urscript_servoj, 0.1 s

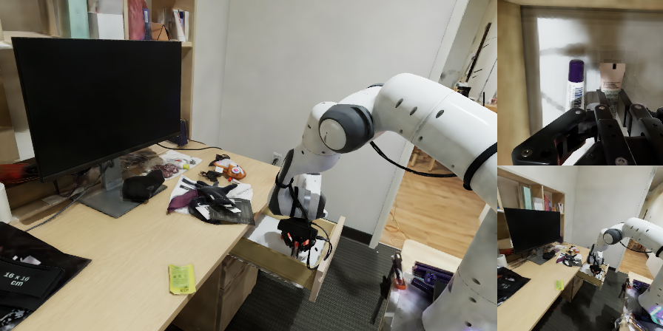R joints -13 73 -16 -96 49 159 17, 453 -316 -178, -4 2 -100, 99 13 -4, 15. Camera 183 597 597, 45 -79 -42, -83 -54 12
servoj([-0.2300, 1.2687, -0.2876, -1.6776, 0.8607, 2.7677, 0.2994])
rq_move(211)

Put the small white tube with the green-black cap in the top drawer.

servoj([-0.2538, 1.3119, -0.2677, -1.6245, 0.8833, 2.8060, 0.2916])
rq_move(254)
